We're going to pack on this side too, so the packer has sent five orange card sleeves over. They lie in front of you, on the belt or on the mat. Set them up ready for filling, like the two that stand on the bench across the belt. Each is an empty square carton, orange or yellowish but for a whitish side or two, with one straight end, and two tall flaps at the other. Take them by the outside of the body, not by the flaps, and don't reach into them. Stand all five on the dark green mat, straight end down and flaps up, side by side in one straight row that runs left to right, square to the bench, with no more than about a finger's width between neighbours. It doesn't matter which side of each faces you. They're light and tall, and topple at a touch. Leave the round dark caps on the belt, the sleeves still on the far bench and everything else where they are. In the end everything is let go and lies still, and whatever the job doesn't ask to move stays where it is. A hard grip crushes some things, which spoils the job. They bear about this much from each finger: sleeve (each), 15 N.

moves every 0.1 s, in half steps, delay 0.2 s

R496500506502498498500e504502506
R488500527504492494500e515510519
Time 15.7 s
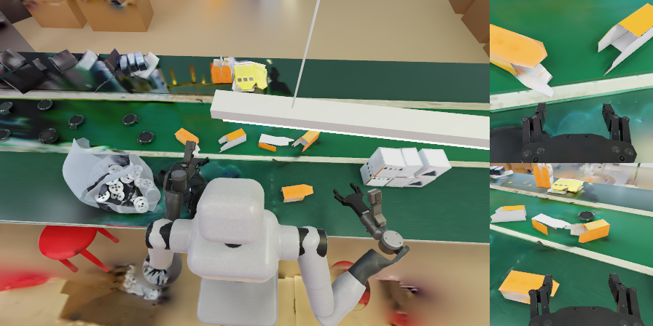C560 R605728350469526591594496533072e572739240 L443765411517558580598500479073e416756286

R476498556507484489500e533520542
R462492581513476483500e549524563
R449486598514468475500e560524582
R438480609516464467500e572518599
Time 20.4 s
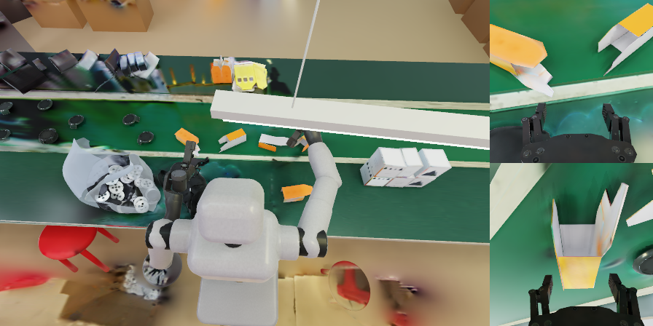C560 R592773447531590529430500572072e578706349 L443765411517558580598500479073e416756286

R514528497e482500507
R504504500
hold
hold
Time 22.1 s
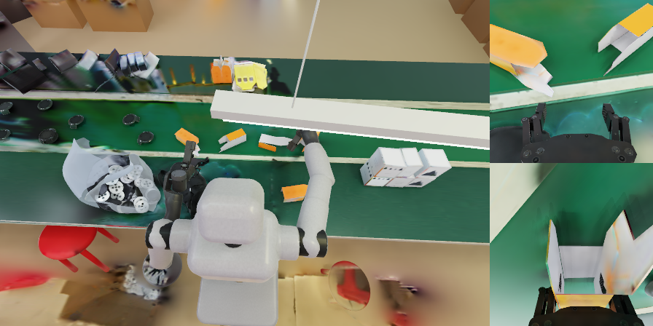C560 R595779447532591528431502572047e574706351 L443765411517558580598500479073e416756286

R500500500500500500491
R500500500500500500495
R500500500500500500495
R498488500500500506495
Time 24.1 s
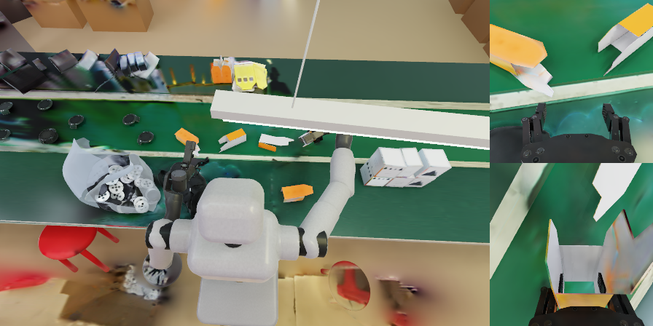C560 R591763440465586536453451573045e593704340 L443765411517558580598500479073e416756286

R504486476501502520500
R498486476502502524500
R501490486501502516500
R504500494
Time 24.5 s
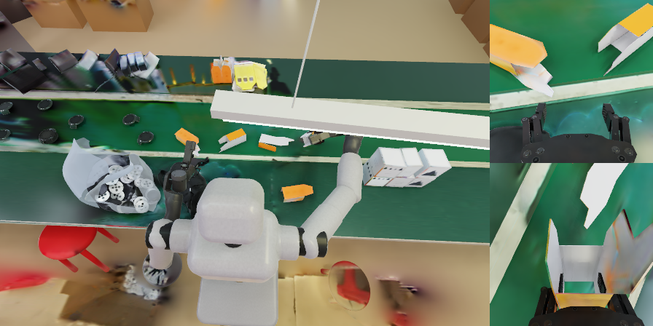C560 R590759436451578539465441573045e598705336 L443765411517558580598500479073e416756286

hold
hold
hold
R496496500e502500498
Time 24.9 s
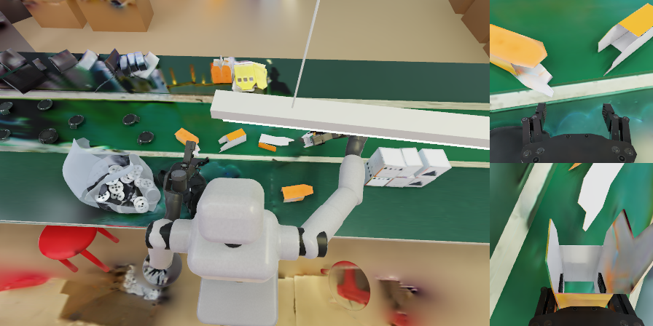C560 R590759435449577539466441573045e599706335 L443765411517558580598500479073e416756286

R486490503502498502500e504496498
R470482502502496504500e508492495
R456474501500494506500e510488495
R442472496501490508500e512484495
R429476487499490510500e515482491
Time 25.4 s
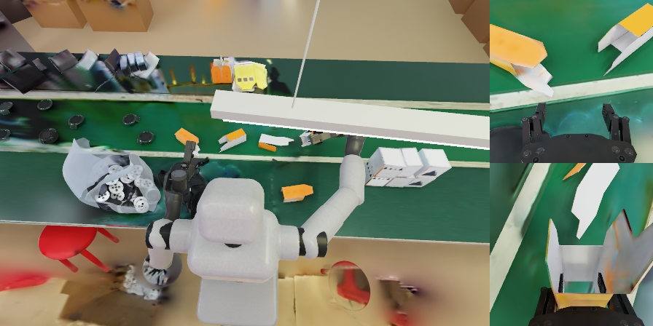C560 R582755435444574538466438571045e601704334 L443765411517558580598500479073e416756286

R420484476493490513500e517480487
R411494461487490517500e517478489
R410504447483492519500e519478485
R415518430475492520500e521478482
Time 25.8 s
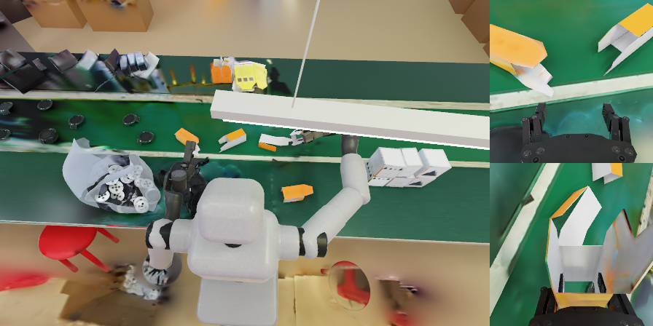C560 R566751431434568531470437572045e603701332 L443765411517558580598500479073e416756286

R416528418470494522500e517478485
R425534411464500523500e519478481
R437540404460504523500e520478478
R446540402458508523500e518480479
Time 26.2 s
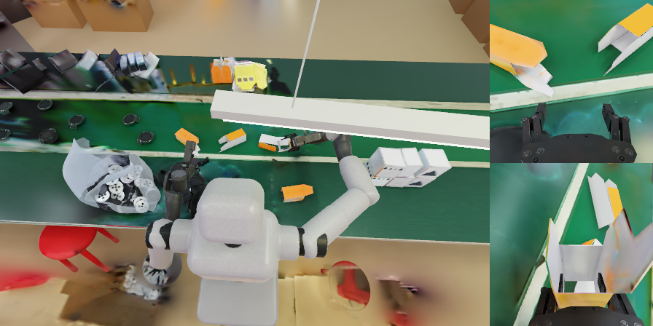C560 R546756413420558515480452585045e607696328 L443765411517558580598500479073e416756286

R459540403455512521500e518482479
R467536410455514519500e515484481
R476534420457514515500e513486483
R483528431461514513500e511488485
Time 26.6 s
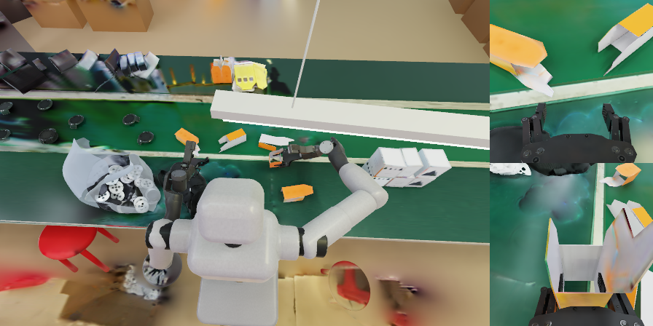C560 R537762397413548507494475597045e610693325 L443765411517558580598500479073e416756286

R488522443469514510500e509490485
R493518458477510508500e507492489
R498510474486506505500e504496494
R501504490e502498496
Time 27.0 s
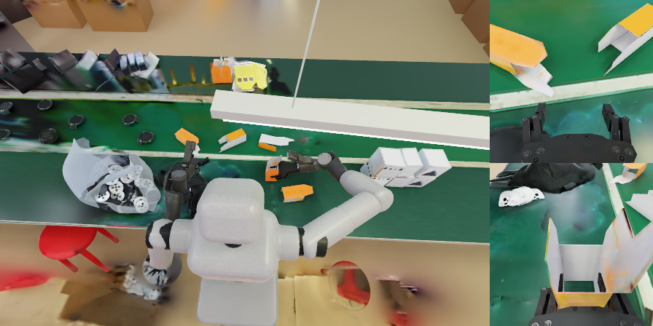C560 R534766385409541504504499600045e612691322 L443765411517558580598500479073e416756286

hold
hold
hold
hold
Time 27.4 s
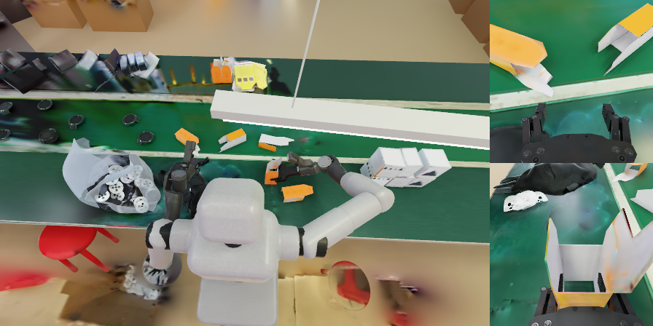C560 R534767384409541505505500600045e612691322 L443765411517558580598500479073e416756286

R498502500
R496504500
R494506500
R492508499500498498500
R494508498
R494508498
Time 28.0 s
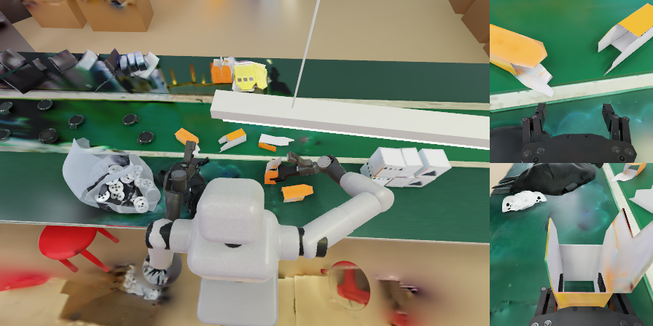C560 R533767385409541505505500600045e612691322 L443765411517558580598500479073e416756286

R494510498
R498512498
R500512498
R500512498
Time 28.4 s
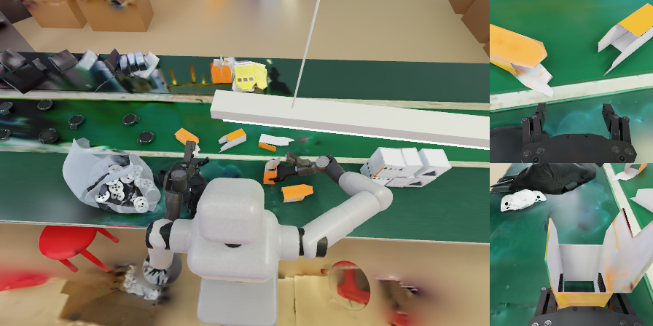C560 R532769385409542505505500600045e611691323 L443765411517558580598500479073e416756286

R500510498
R500508498
R500504498
R500504498
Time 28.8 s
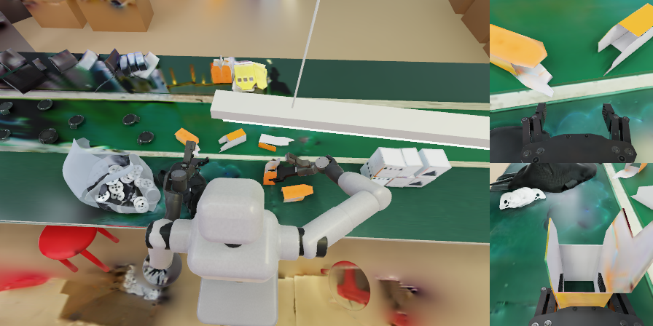C560 R533770385409542505505500600045e611692324 L443765411517558580598500479073e416756286

R500504498
R498502498
R498502498
hold
R500502498500498500528
R500502498500498500528
R500500500500500500519
hold
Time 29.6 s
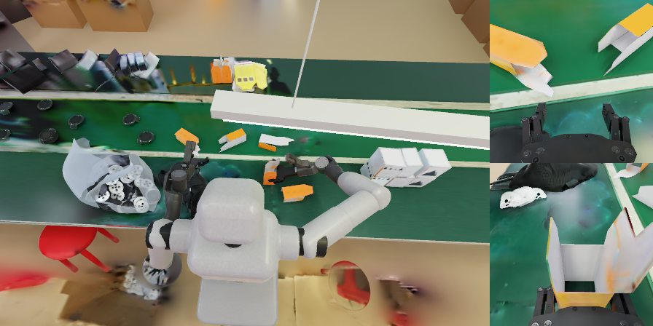C560 R532770385409542504504500600069e611692324 L443765411517558580598500479073e416756286

hold
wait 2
R510492499
R520484499
R524480500
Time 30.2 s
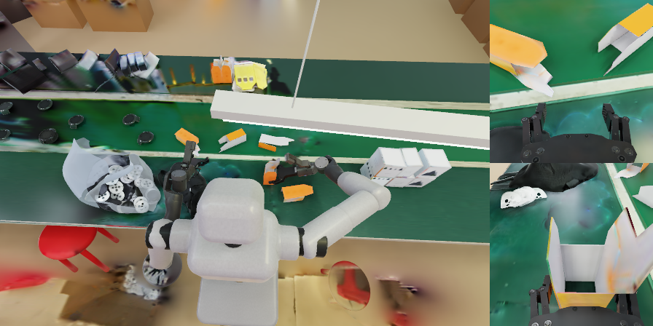C560 R533770384409542504504500600072e611692323 L443765411517558580598500479073e416756286

R514486501
R512486501
R518482501
R522480502
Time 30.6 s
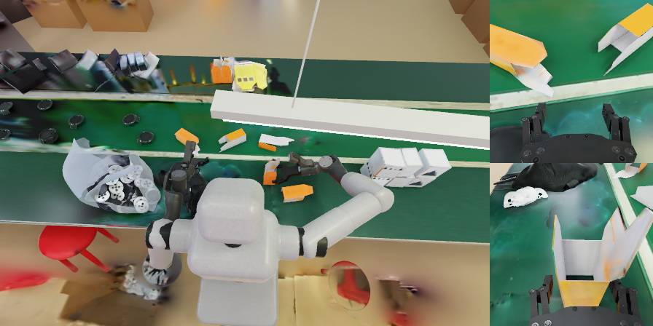C560 R537767384409542504504500600072e612691321 L443765411517558580598500479073e416756286

R514486503
R514486503502500498500
R520482502502500496500
R518482503
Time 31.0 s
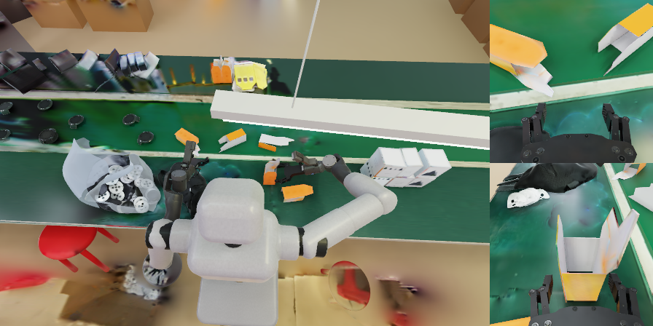C560 R540765384410542504504500600072e614689319 L443765411517558580598500479073e416756286

R512488499509504487500
R510490495516506477500
R502486496511502487500
R496490498
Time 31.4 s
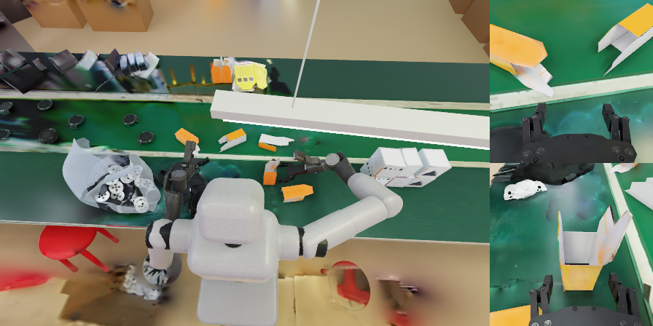C560 R544763384415552509506494600072e616687315 L443765411517558580598500479073e416756286

hold
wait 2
R511502487500496496500e503498492
R543510459499488486500e512496471
R583520428496482474500e518496445
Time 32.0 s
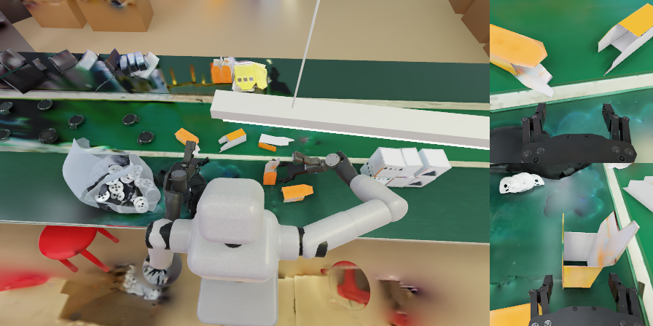C560 R544762382416553508504492600072e618685310 L443765411517558580598500479073e416756286

R602524414496480468500e521498432
R594520423496484470500e515500437
R563510451497490480500e509502457
R525502482499496492500e503502482
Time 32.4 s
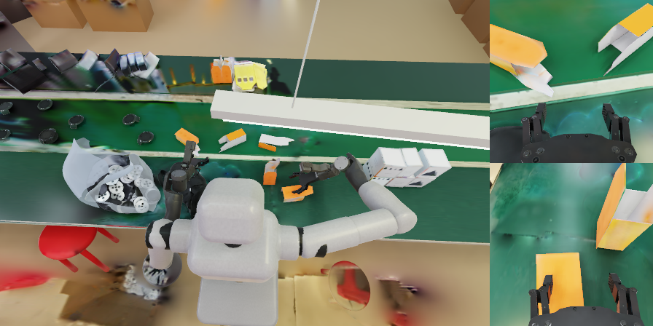C560 R563768366429570494489497599072e620685302 L443765411517558580598500479073e416756286

R504496500
hold
hold
hold
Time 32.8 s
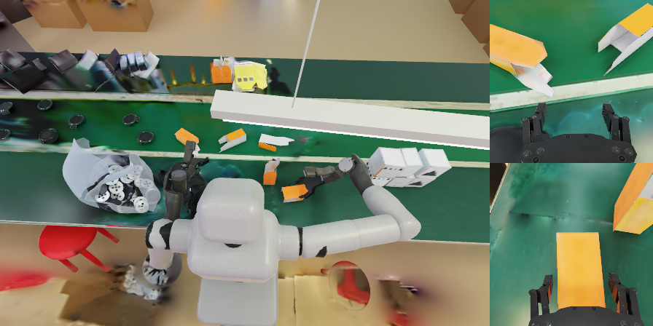C560 R566768363431572493487498599072e621685299 L443765411517558580598500479073e416756286

R496520500e499502508
R484556499e496508526
R479568492e494512531
R489540489e497508516
R498512496
hold
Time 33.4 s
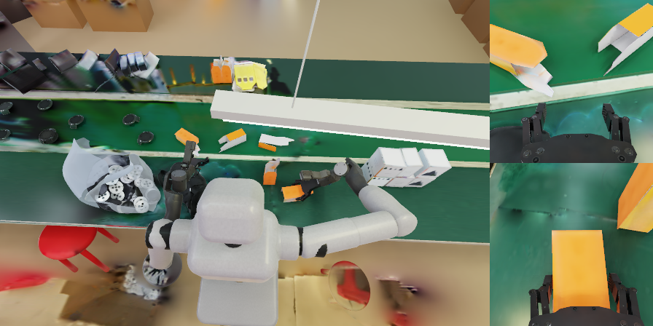C560 R564777363431573493487497599072e620686302 L443765411517558580598500479073e416756286

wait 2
R500500498500500500495
R500500500500500500495
R500500500500500500491
R500500500500500500491
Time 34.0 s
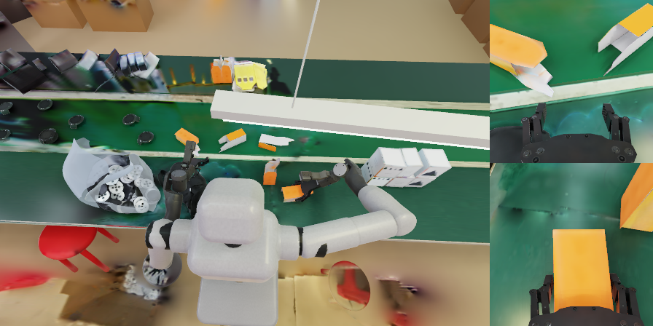C560 R564777363432573493487497599068e620686302 L443765411517558580598500479073e416756286

R500500500500500500491
R500500500500500500491
R500500500500500500491
R500500500500500500491
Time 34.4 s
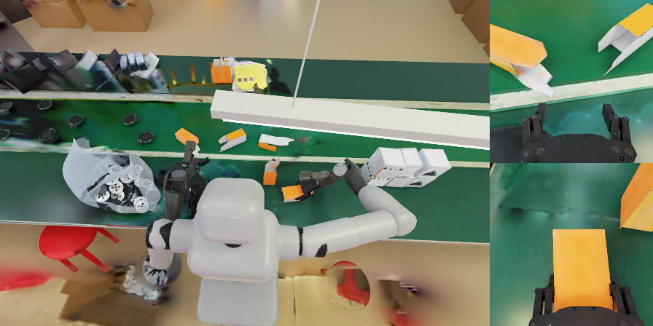C560 R564777363432573493487497599057e620686302 L443765411517558580598500479073e416756286

R500500500500500500495
R500500500500500500495
R500488500504498502495
R500476500508496503506
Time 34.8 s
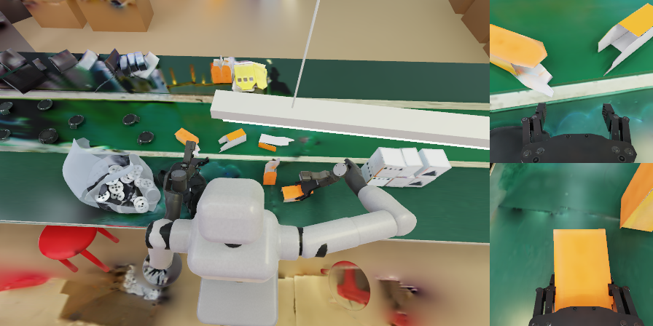C560 R564777363432573493487497599057e620686301 L443765411517558580598500479073e416756286

R500476502506496502500
R498478504516492503500
R498480504527486506500
R498478506529484508500
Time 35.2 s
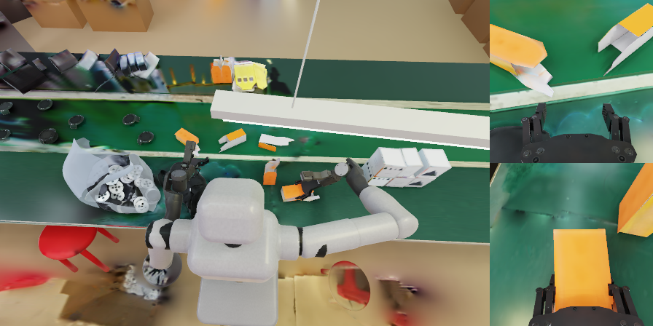C560 R563773363430572495483490598057e621686299 L443765411517558580598500479073e416756286

R497478508529486506500
R495476510529486506500
R495474510529484508500
R495474514529484508500
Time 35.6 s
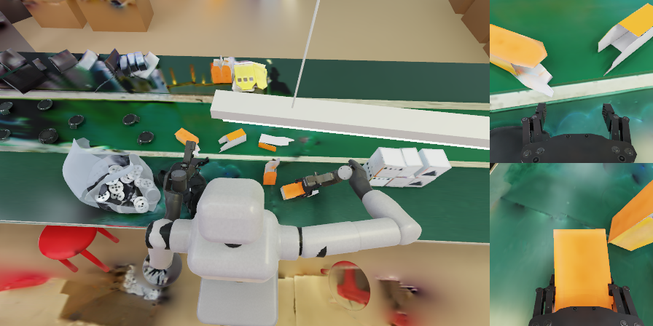C560 R563769364427568502473469591057e621686295 L443765411517558580598500479073e416756286

R495474516529486506500
R493476517527486506500
R491476517527486506500
R497484512518492505500
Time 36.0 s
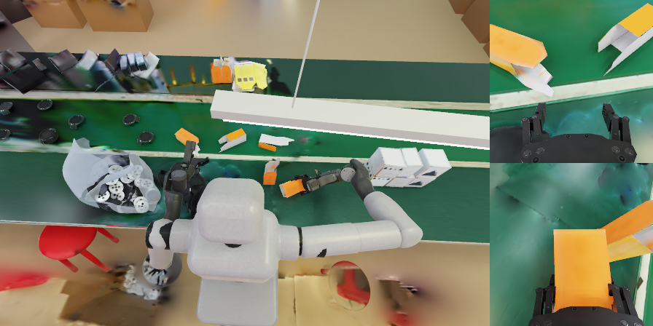C560 R561764367423563507465449579057e622687293 L443765411517558580598500479073e416756286

R500494504540470499500
R502500500570446491500
R500498500579438490500
R496494498588430491500
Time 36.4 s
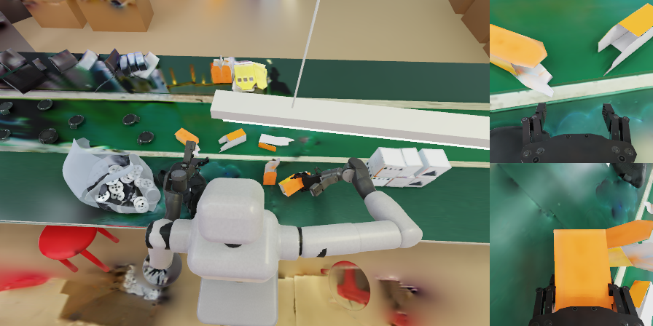C560 R561763369422562510448428546057e622687293 L443765411517558580598500479073e416756286

R497494492600416491500
R495494484611402488500
R494492476623388485500
R491492463633374480500
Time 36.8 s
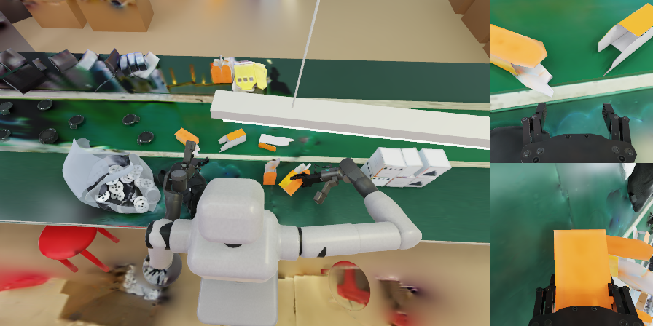C560 R562763373424563516438422507057e622688292 L443765411517558580598500479073e416756286

R488492449603390482500
R487496439567412487500
R492500448533444491500
R499500486506488500500
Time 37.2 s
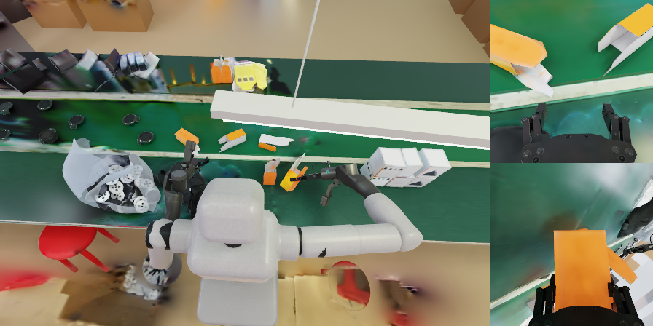C560 R561762370422562511446443438057e622688291 L443765411517558580598500479073e416756286

hold
hold
hold
hold
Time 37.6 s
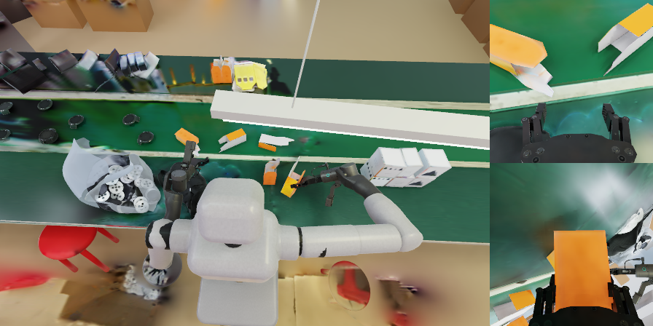C560 R561762369422562509450446432057e622688292 L443765411517558580598500479073e416756286

R497502508512490497500
R491506517524478494500
R488506523526474494500
R488508523526474494500
R490508525526476494500
R490506523524476494500
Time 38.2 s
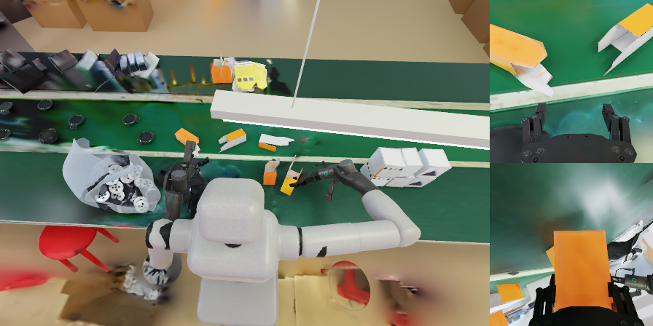C560 R559763374423564507462463415057e621688296 L443765411517558580598500479073e416756286

R493504515514484495500
R493504515512486495500
R494502521518484495500
R492500521516484497500
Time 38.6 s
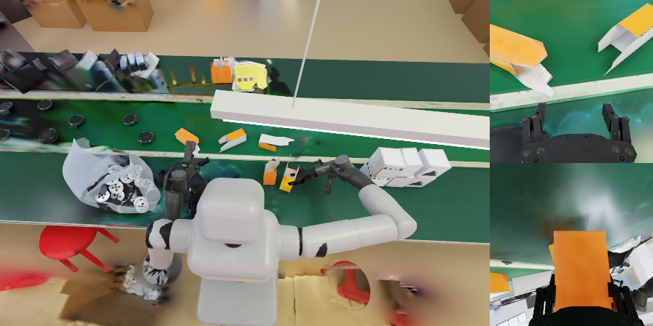C560 R557764376425566505471474408057e620688300 L443765411517558580598500479073e416756286

R494502521516484497500
R493504519516484495500
R493504517514486495500
R495502512512488497500
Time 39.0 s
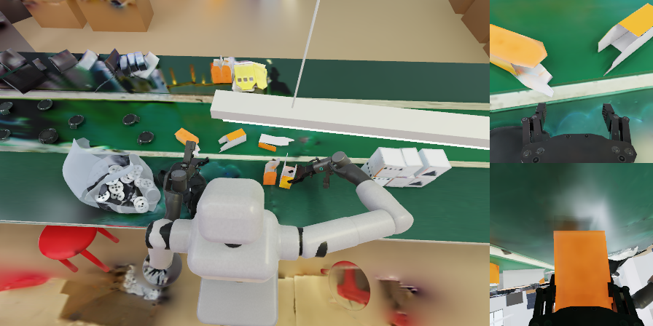C560 R556765380426567504482486403057e619688304 L443765411517558580598500479073e416756286

R495504510512488497500
R495506508512488497500
R492508507512488497500
R494508506510490497500
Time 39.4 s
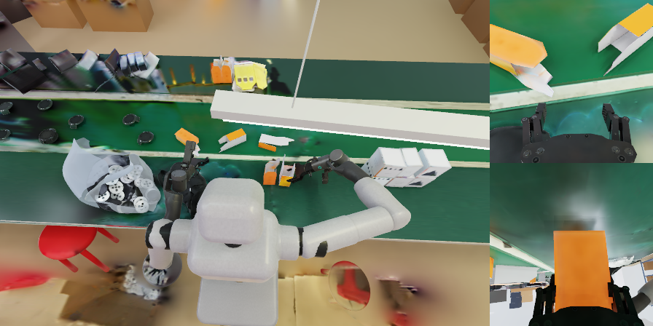C560 R555766382427568503491495401057e619688307 L443765411517558580598500479073e416756286

R494506504508492497500e495488514
R496508502e495488512
R496506502
R494506502
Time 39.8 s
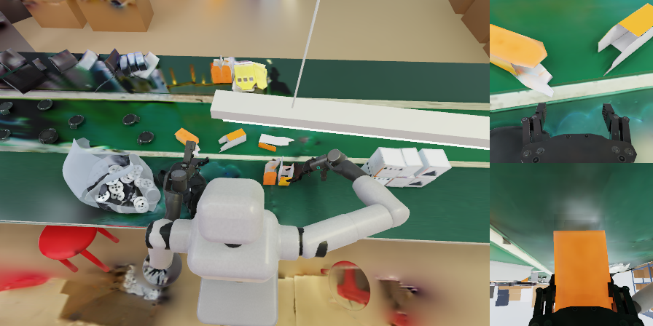C560 R554767383428570503496501400057e618688309 L443765411517558580598500479073e416756286

R494506502
R494508500
R494508500
R494508500
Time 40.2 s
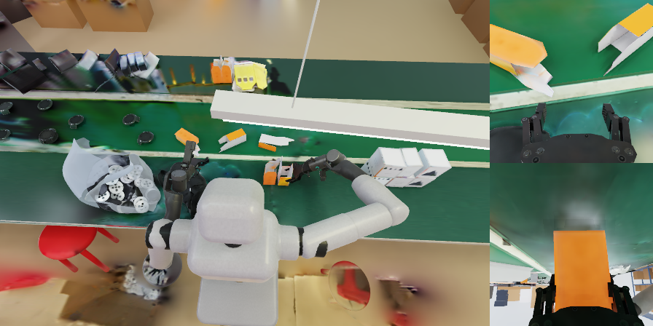C560 R553768383428570503497501400057e618687310 L443765411517558580598500479073e416756286

R494508500
R494508500e495492510
R494508500e495490512
R498504500
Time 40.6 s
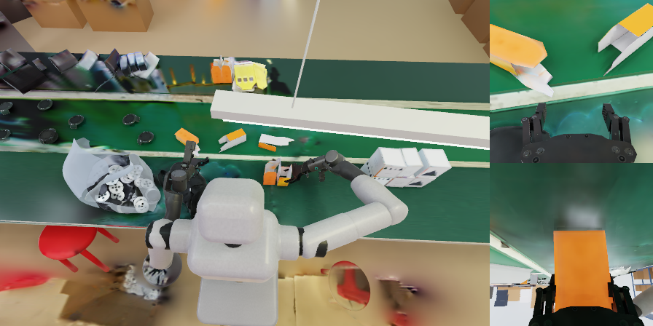C560 R552770383428569503496501400057e617687311 L443765411517558580598500479073e416756286

hold
hold
hold
R498502502500500500516
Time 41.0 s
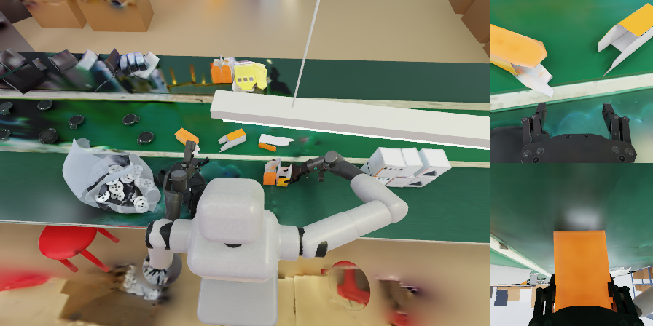C560 R552770383428569503497501400057e617686312 L443765411517558580598500479073e416756286

R500502502500500500516
R500500500500500500511
hold
hold
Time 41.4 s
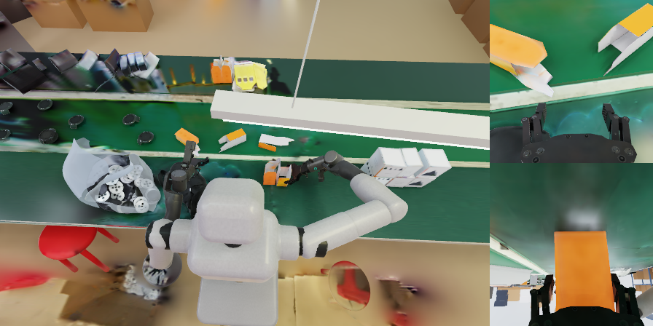C560 R552771383428570503497501400071e617686312 L443765411517558580598500479073e416756286

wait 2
R510492499
R520484499
R524480502
R518482505
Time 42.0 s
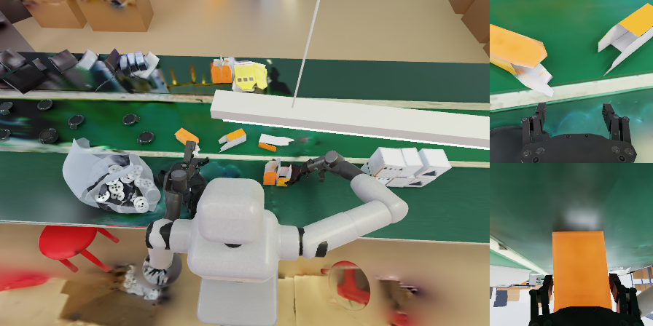C560 R554769383428570502497500400072e617686311 L443765411517558580598500479073e416756286

R518482503
R522478502
R524478502
R518482503
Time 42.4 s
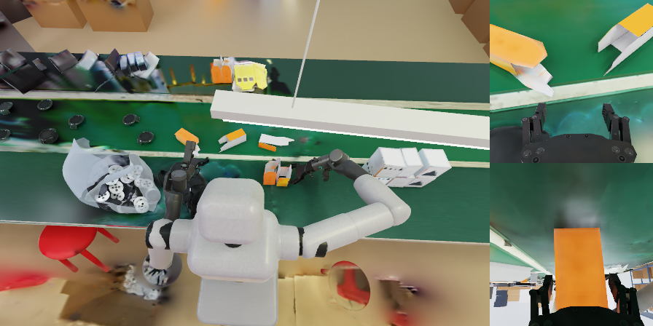C560 R558766382428570502497500400072e618685309 L443765411517558580598500479073e416756286

R517480507502500502500e498486502
R519476511504498506500e498484504
R521478510504496506500
R517484509
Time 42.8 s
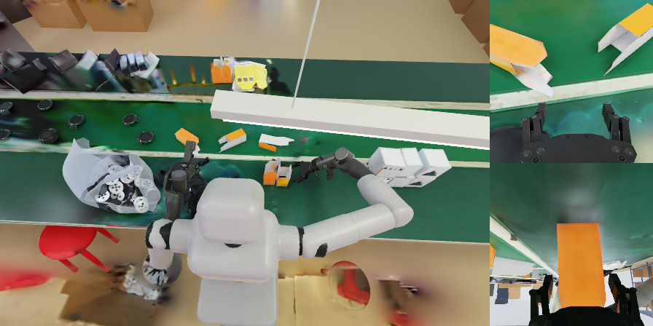C560 R562762383427568503497502400072e618684308 L443765411517558580598500479073e416756286

R506492506
R500494504
R498496502
R498496502
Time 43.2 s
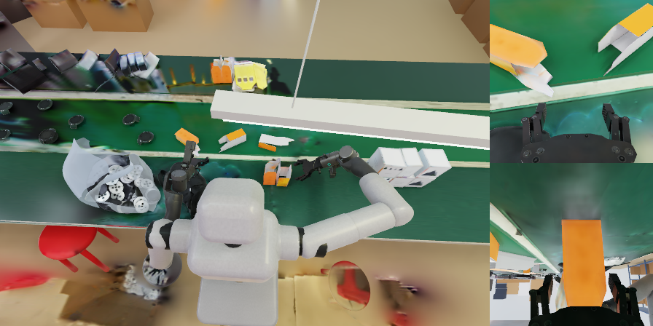C560 R564761384426567503498502400072e618683309 L443765411517558580598500479073e416756286

R498496502
R498496502
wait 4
R501502510500502498500e498500506
R505510536498506494500e488498531
R505520572495512488500e474498560
R502526600493516484500e458500585
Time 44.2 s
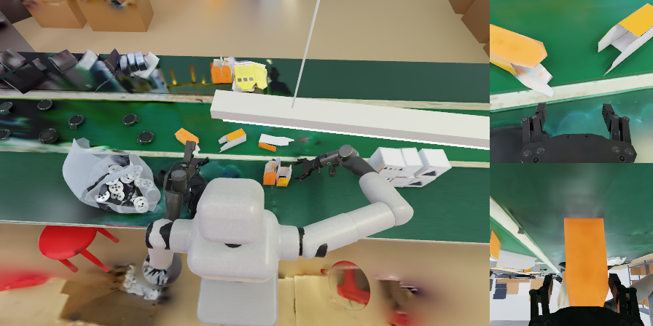C560 R564760388427568504497502400072e616683313 L443765411517558580598500479073e416756286

R489526623493518482500e441504601
R474526634495520480500e426510608
R454522636497520482500e413516603
R439518627499520486500e405522593
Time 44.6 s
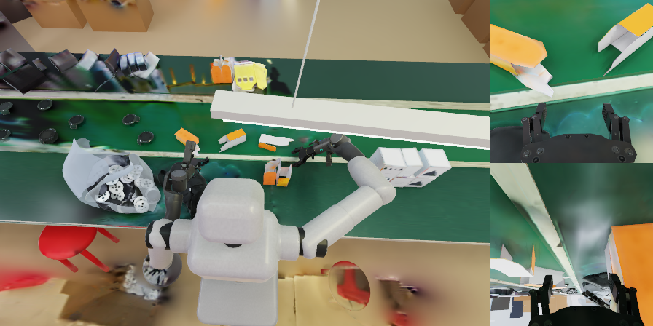C560 R560766415438578510482498402072e603684333 L443765411517558580598500479073e416756286

R430514612501518490500e406524577
R431512589500516494500e412524561
R441508565500512496500e429520543
R465506535500508498500e458512523
